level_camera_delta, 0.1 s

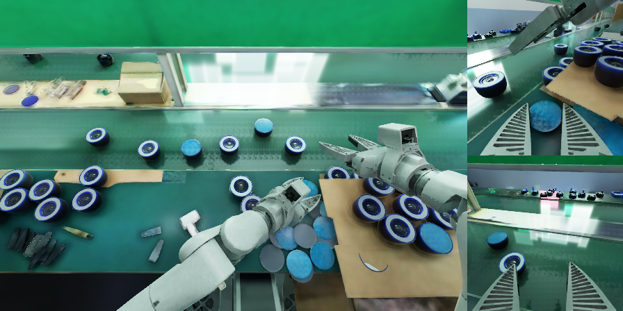R 316 485 345, -20 58 79, 97 -1 25, 91. L 230 569 227, 69 50 51, 59 1 -81, 59. Camera 593, 0 85 52, 100 0 0

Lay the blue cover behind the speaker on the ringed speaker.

R499501498500500500502 L474479487499500501495
